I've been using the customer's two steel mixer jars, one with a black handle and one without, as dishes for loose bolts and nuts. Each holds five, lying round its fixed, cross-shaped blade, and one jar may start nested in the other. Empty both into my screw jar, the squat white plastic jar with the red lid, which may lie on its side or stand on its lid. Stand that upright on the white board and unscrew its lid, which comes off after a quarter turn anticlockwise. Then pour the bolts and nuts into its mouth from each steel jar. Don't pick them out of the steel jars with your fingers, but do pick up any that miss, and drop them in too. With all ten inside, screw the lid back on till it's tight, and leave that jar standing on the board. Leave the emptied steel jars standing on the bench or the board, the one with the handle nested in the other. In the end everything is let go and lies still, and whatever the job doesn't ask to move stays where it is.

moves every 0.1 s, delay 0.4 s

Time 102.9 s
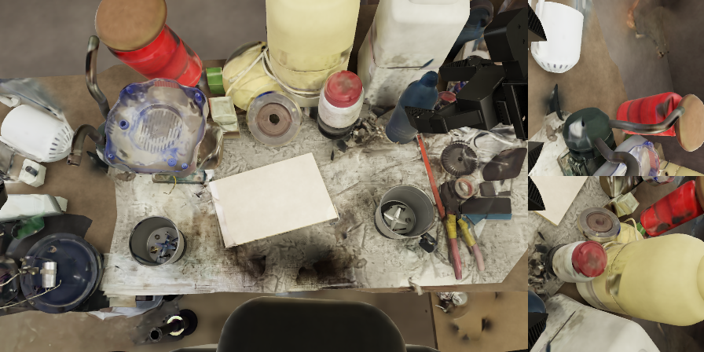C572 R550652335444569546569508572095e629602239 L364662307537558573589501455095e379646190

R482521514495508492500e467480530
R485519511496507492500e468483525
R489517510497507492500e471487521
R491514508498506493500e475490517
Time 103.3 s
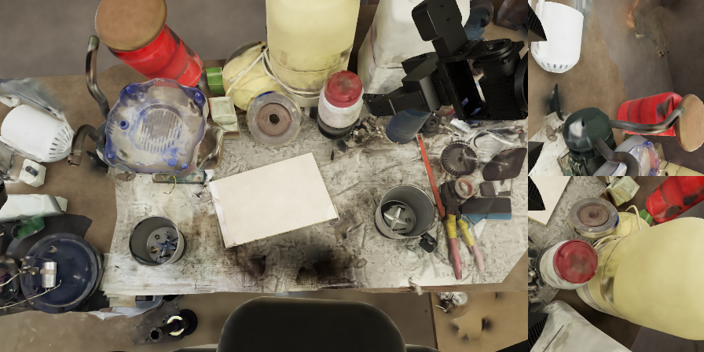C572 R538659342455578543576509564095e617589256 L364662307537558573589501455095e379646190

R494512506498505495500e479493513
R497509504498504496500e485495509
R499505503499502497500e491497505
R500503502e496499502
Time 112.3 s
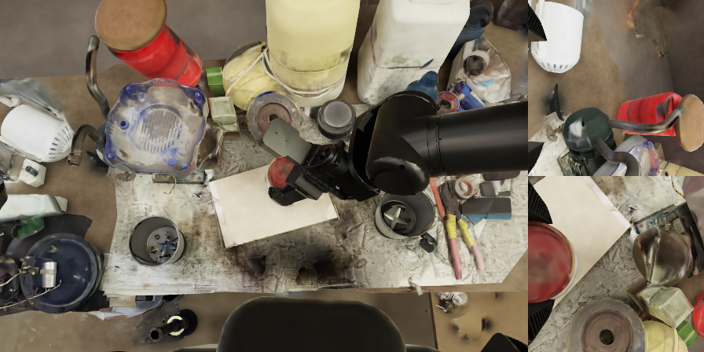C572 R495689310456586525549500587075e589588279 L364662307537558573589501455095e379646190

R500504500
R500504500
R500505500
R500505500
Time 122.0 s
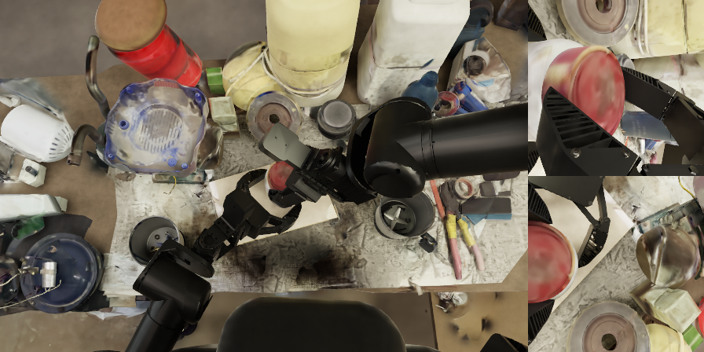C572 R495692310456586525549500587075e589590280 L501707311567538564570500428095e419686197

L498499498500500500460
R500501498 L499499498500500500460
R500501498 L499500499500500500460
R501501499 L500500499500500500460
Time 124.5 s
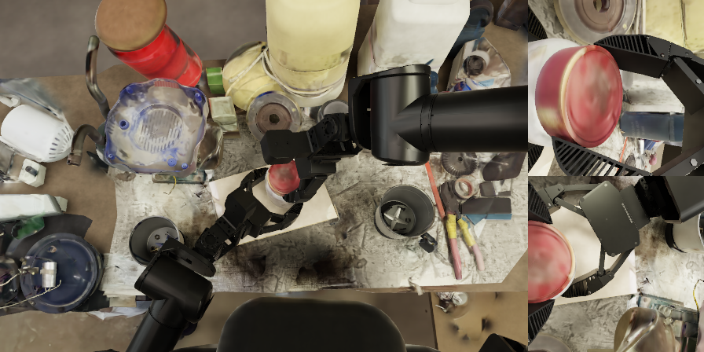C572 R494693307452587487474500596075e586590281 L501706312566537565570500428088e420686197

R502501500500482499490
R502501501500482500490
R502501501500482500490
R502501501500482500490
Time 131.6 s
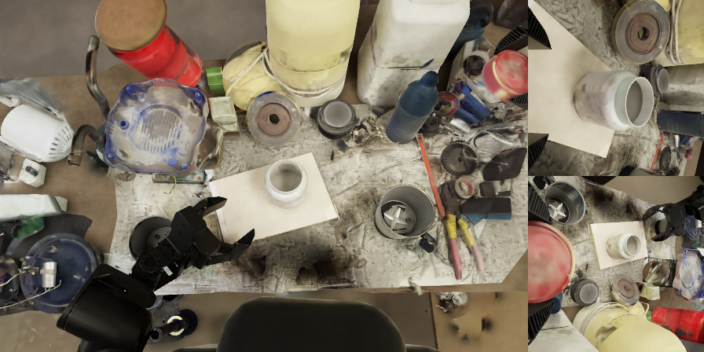C572 R577634327432573495492499600075e628607246 L474700292560559554568498426082e403674186

L477489503498500504493e483489512
L470488500496501505493
L463485503496500505494
L477490502498500503500
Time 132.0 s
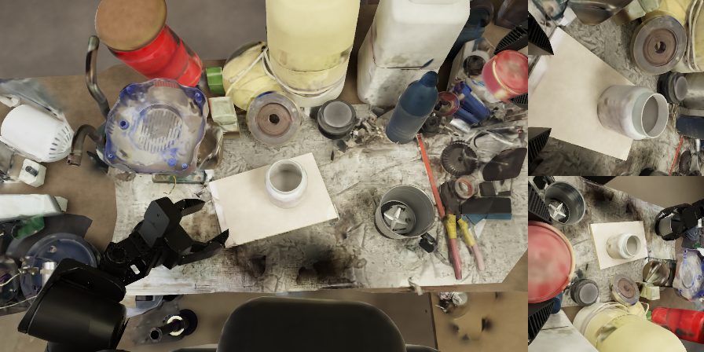C572 R577634327432573495492499600075e628607246 L462695290556569547566498425074e397671193

L476490502498500503492e483480502
L471489498496501503493e478472500
L460486501497500505494
L477492499498500503500
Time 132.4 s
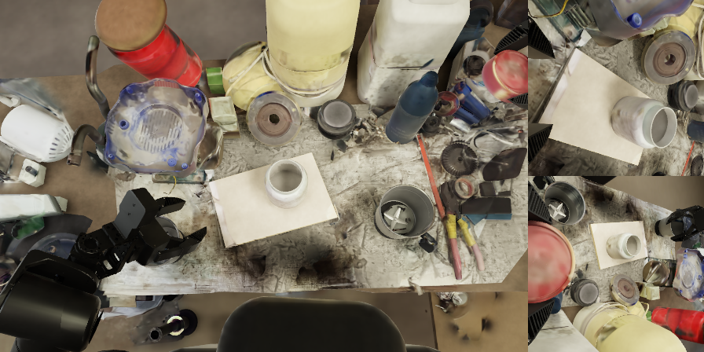C572 R577634327432573495492499600075e628607246 L451691289552574542565497424067e390666197

L477494495499500502492
L472493489498501501493
L467493488497500502494e493472475
L478497492e494478485
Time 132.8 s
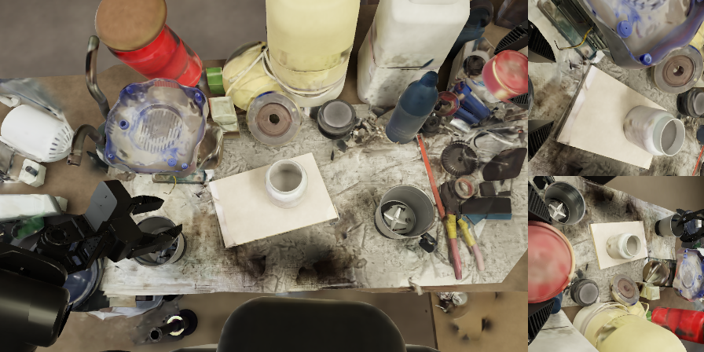C572 R577634327432573495492499600075e628607246 L440686289550578538564497424061e383657196

L482498492498500501492
L485498490498500500492
L484498491499500500494
L487499492
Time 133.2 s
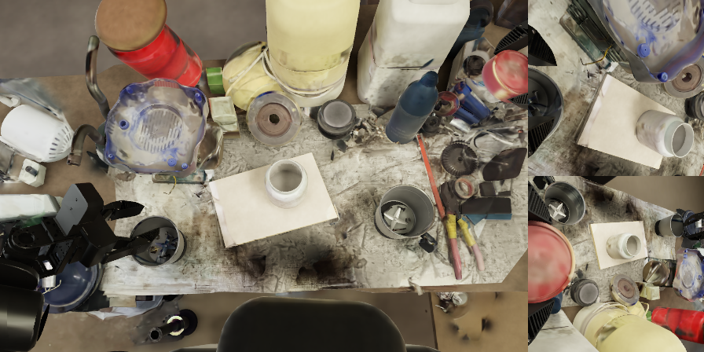C572 R577634327432573495492499600075e628607246 L430683285549580536564496423054e382650189

L489499493
L492499495
L494499496
L494499496
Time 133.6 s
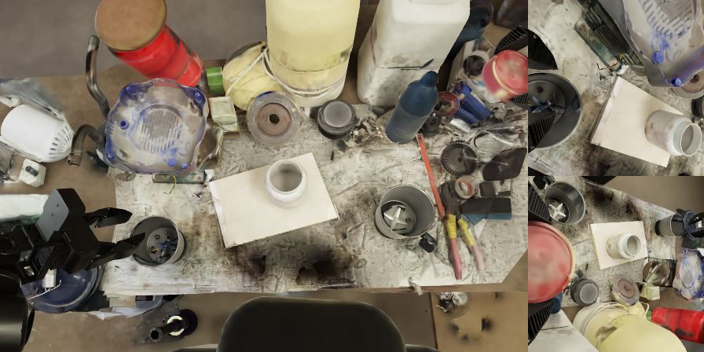C572 R577634327432573495492499600075e628607246 L425682282549580534563495422046e382646184

L494499497e500493494
L494500497e499492495
L494500497
L497500498
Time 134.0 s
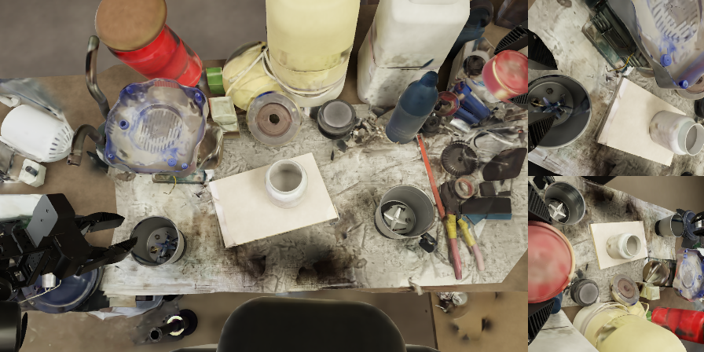C572 R577634327432573495492499600075e628607246 L422682280549580534563495422046e383645180

hold
hold
hold
L505511507
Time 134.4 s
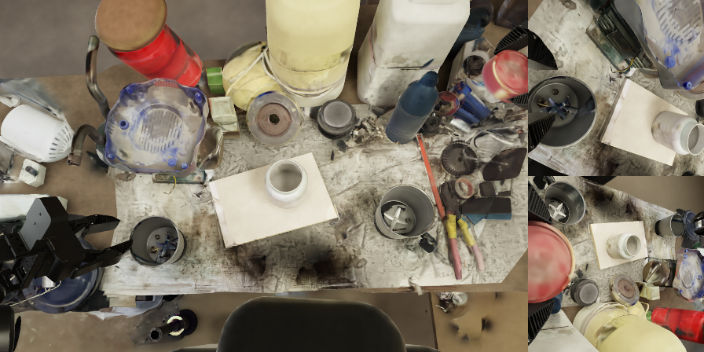C572 R577634327432573495492499600075e628607246 L420682279549580534563495423046e383643178

L510523515
L515527518499501500500
L513530512
L509534507
L506527503
L505521501
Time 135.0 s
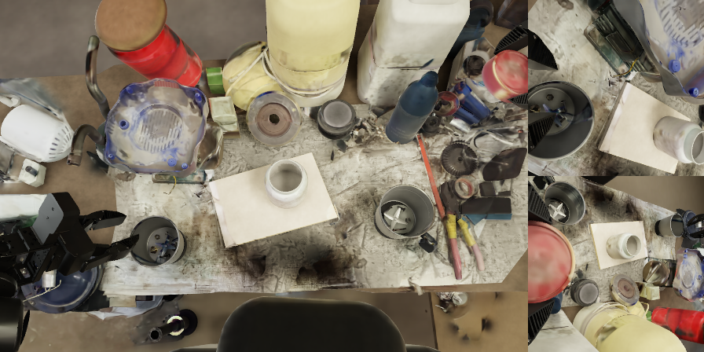C572 R577634327432573495492499600075e628607246 L422689284548581535563495423046e382643182

L504519502
L503517502
L503513502
L502506502500500500460
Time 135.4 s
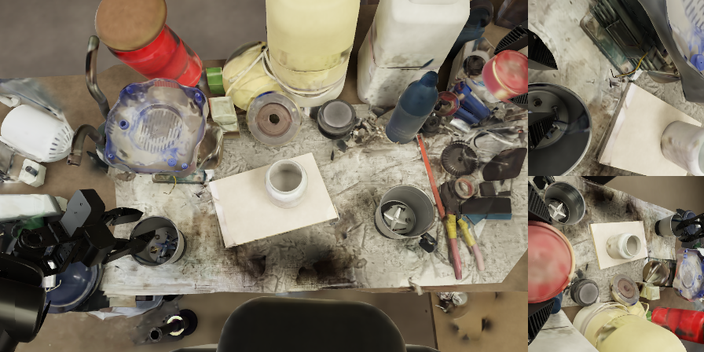C572 R577634327432573495492499600075e628607246 L425698286548581534563495423046e381644185

L501502501500500500460
L500500501500500500464
L500500500500500500483
L500500500500500500490
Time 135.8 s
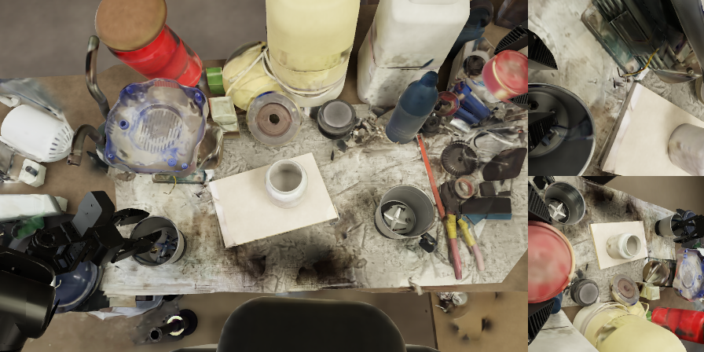C572 R577634327432573495492499600075e628607246 L426704287548581534563495423041e381645186

L501500500500500500490
L501500500500500500490
L500492500
L500484500
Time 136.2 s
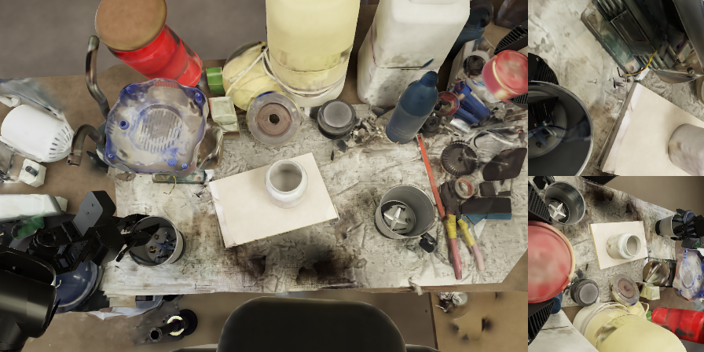C572 R577634327432573495492499600075e628607246 L426704287548581534563495423011e381645186

L501473501
L501468502
L501478503
L500491502
hold
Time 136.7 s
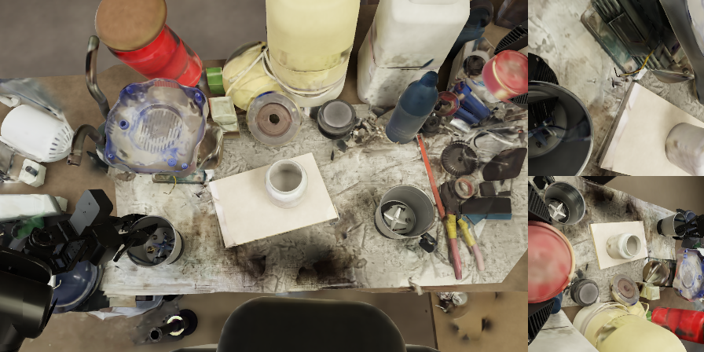C572 R577634327432573495492499600075e628607246 L426701286548581533563494423011e380645186

hold
hold
hold
hold
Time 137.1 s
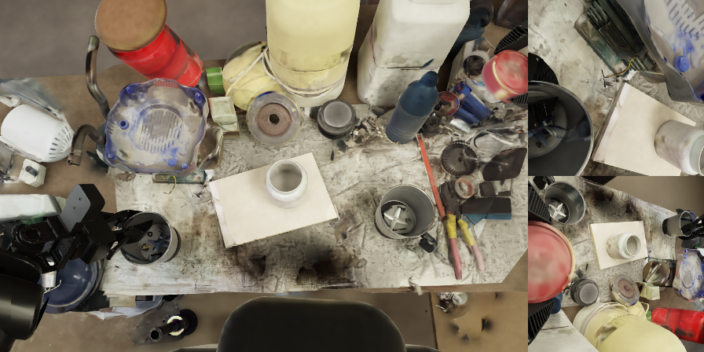C572 R577634327432573495492499600075e628607246 L426694287548581534563495423011e380644187

hold
L511478502503506500490
L522457503507512501490
L526446506510515502490
L526447505510515501490
L525446506510515501490
L525446506510514502490
L525448507511514502490
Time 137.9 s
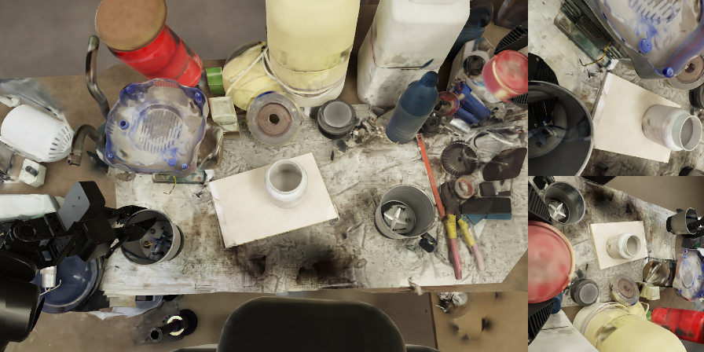C572 R577634327432573495492499600075e628607246 L432683287552579532554499416011e378643190

L526450507511514502490
L528458510511514502490
L529464514513513503490
L530476515513512503490
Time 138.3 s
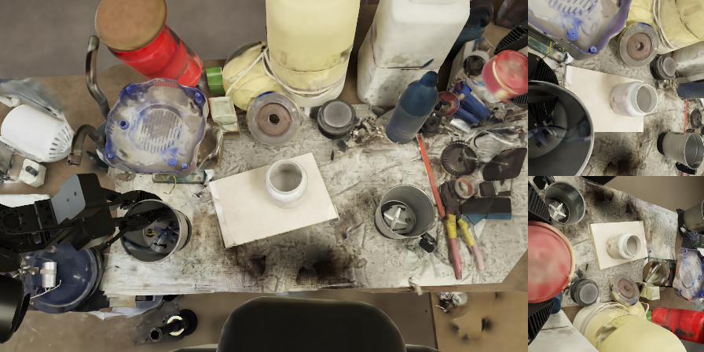C572 R577634327432573495492499600075e628607246 L443662289558576530535511407011e374638200

L530484515513511503490
L521492510508507502490
L521497512508506502490
L527498517512508503490
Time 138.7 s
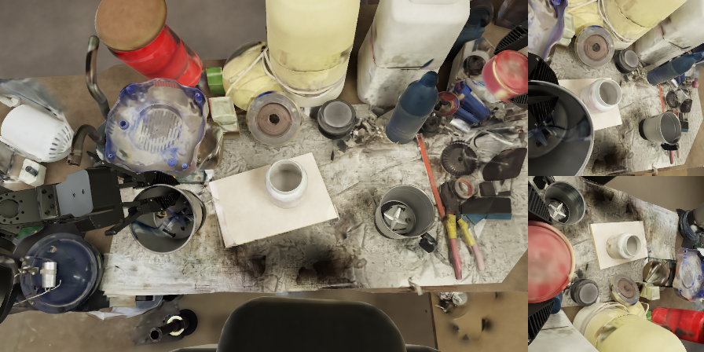C572 R577634327432573495492499600075e628607246 L455646292561573531515528405011e370628212

L522501513509507503490
L521505514508505503490
L524508520511504503490
L523510517510505504490
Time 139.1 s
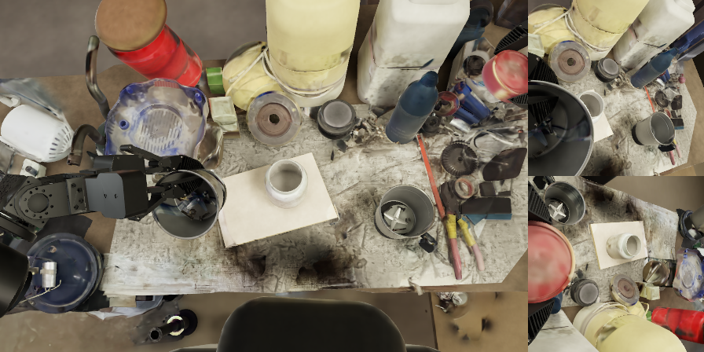C572 R577634327432573495492499600075e628607246 L466642298563570535502543410011e370618219

L522513517509504505490
L523515521510503505490
L524517521510503505490
L522518523510501506490
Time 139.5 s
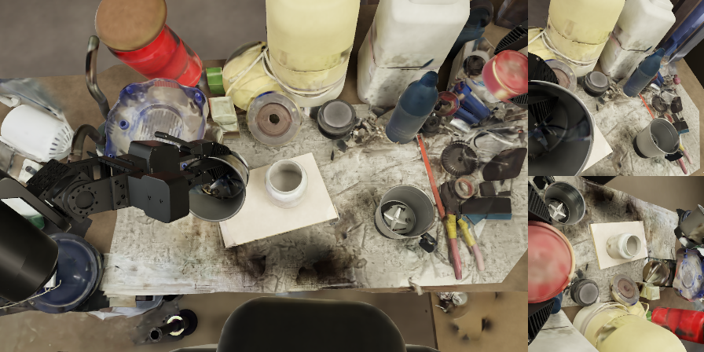C572 R577634327432573495492499600075e628607246 L476644304563567540493556418011e372608227

L520518525509499507490
L520517525509499508490
L519517526509498509490
L518517527509497509490
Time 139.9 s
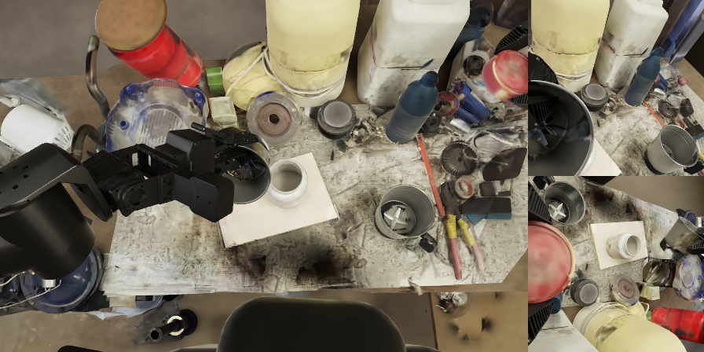C572 R577634327432573495492499600075e628607246 L486649313560565547485567427011e377597240

L518516529509496509490
L511509518505498505490
L512509515508499505490
L516513522513499507490
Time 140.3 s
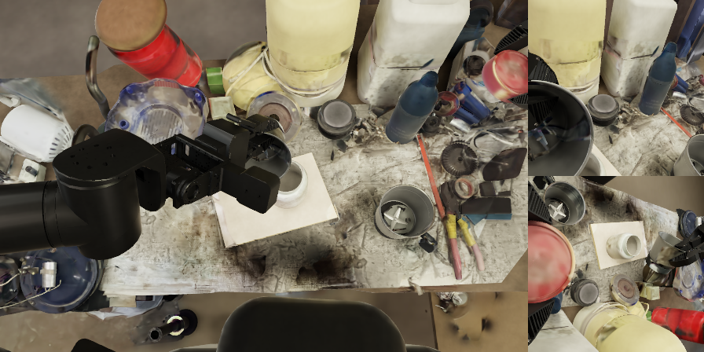C572 R577634327432573495492499600075e628607246 L493657323551564557478574436011e390588255

L518513510515503506490
L513506500516507503490
L509504490516510502490
L508504487516510502490
